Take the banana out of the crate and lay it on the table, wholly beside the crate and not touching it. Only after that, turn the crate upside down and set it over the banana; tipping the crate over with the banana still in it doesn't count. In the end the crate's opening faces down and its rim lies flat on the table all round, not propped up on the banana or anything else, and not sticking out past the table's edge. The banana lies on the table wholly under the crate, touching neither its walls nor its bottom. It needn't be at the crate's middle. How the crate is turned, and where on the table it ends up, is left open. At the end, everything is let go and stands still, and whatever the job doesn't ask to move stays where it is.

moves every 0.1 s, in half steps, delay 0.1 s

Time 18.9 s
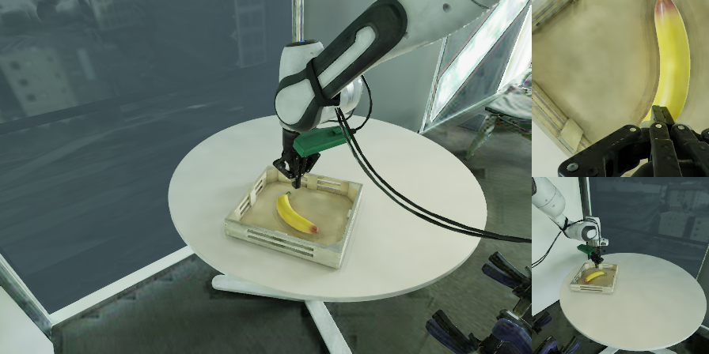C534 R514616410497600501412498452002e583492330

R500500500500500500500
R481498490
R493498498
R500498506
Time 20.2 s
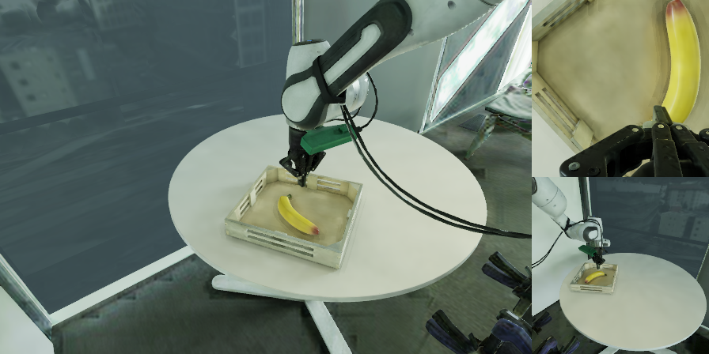C534 R516616411497600500412498452000e585492331

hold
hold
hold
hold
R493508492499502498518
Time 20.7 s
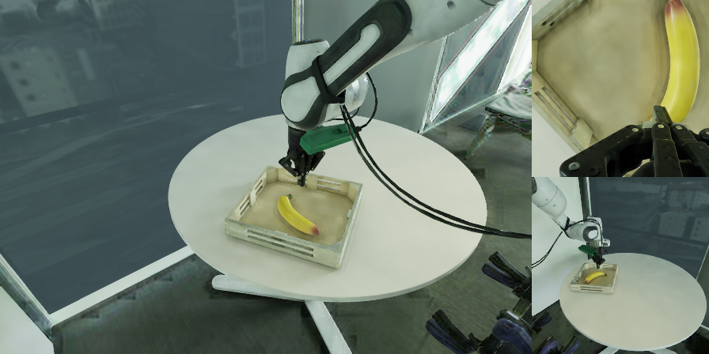C534 R516616411497600501412498452000e584492331

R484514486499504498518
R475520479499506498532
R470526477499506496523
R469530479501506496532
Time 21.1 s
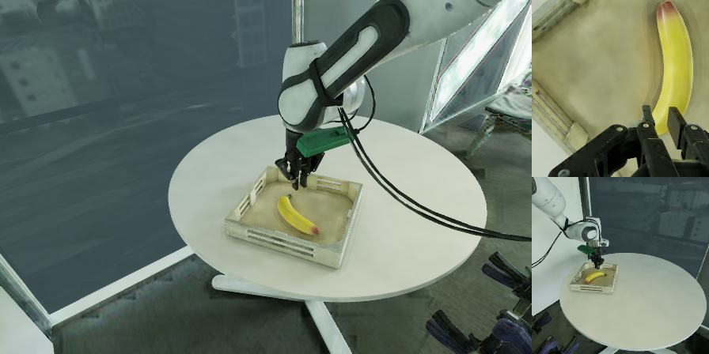C534 R514617408498600500411498454026e583492330

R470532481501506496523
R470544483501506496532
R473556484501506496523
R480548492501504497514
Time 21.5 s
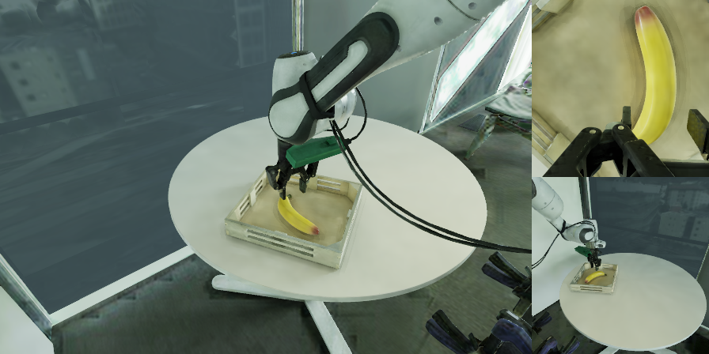C534 R509621404499600500410500457061e580495329

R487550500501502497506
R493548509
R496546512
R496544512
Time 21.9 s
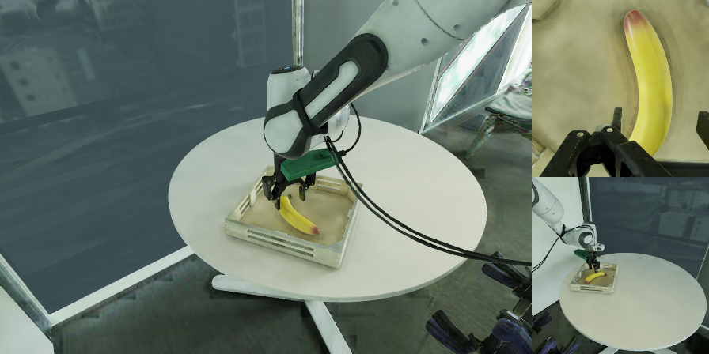C534 R508627402501600500409501458071e578499329

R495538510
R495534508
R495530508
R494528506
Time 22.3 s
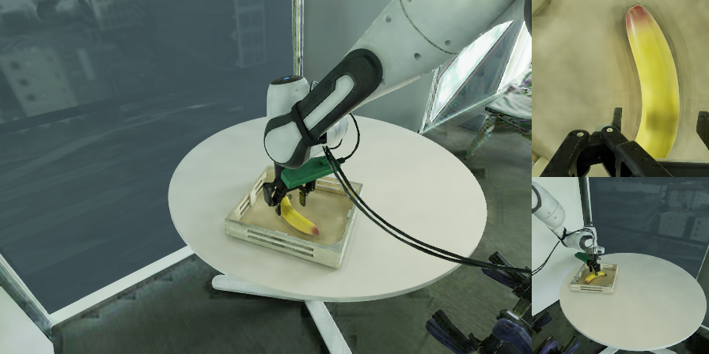C534 R508632403502600500409502458071e577503330

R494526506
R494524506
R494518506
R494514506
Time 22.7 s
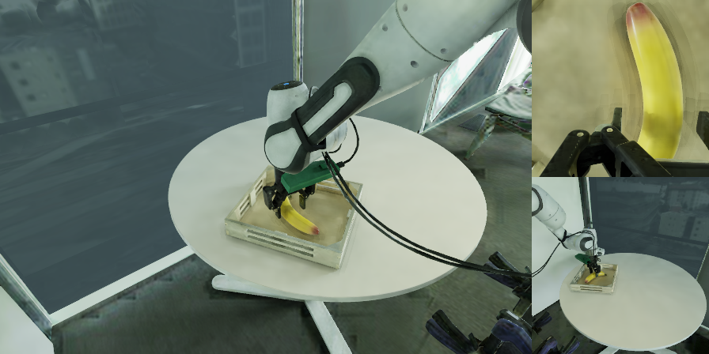C534 R508635403502600500410502457071e576504331

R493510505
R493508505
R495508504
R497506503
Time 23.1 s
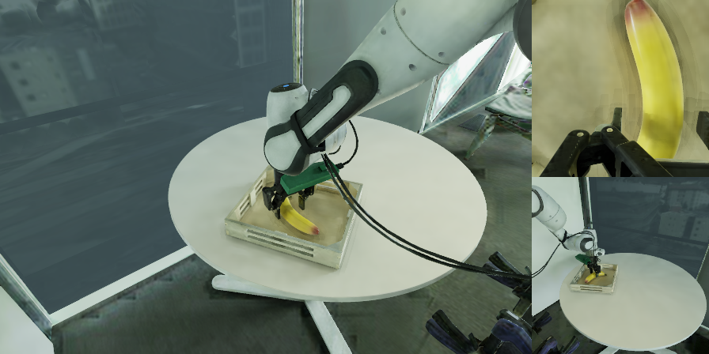C534 R508636403501600501409502458071e576505331

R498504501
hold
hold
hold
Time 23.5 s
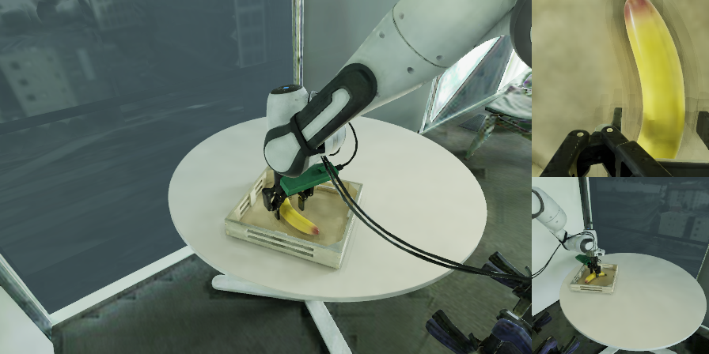C534 R507637404501600501409501458071e576506331

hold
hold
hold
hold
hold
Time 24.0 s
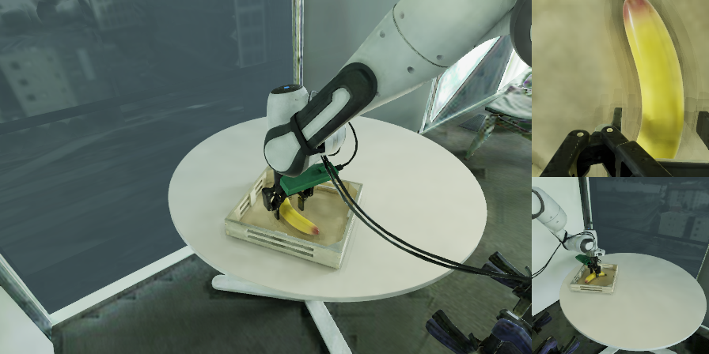C534 R507637404501600501409501458071e576506331

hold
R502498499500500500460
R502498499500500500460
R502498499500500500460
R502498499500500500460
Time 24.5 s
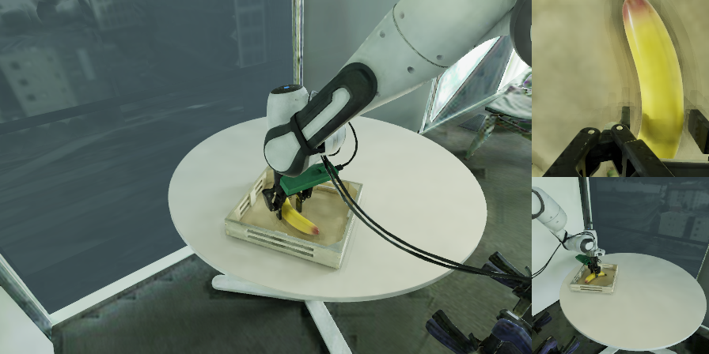C534 R507637404501600501409501458053e576506331

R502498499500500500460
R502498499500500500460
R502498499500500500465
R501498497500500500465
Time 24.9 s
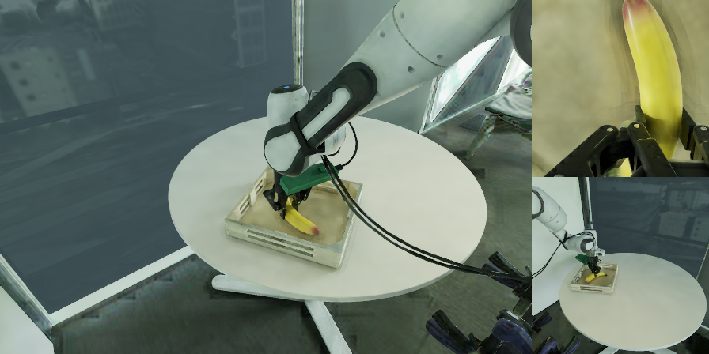C534 R507636404500600501409501458034e576506331

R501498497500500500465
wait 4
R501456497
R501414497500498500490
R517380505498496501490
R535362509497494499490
